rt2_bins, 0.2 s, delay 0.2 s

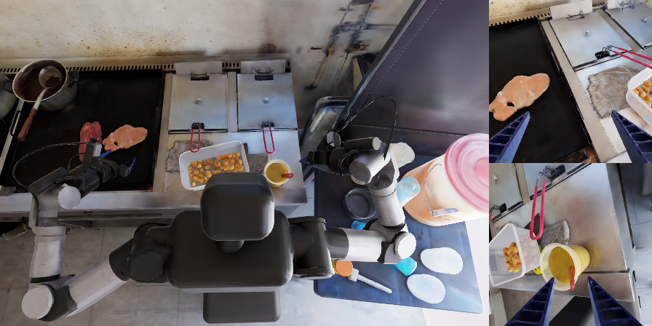R 299 -280 363, 37 44 -82, -17 -84 -52, 42. L 342 419 380, 76 -31 -57, -36 -93 3, 103. Camera -39 -37 1279, 35 -1 -94, -3 -100 0

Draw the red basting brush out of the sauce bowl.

0 122 131 124 137 145 125 176 128 128 128 128 128 128 0
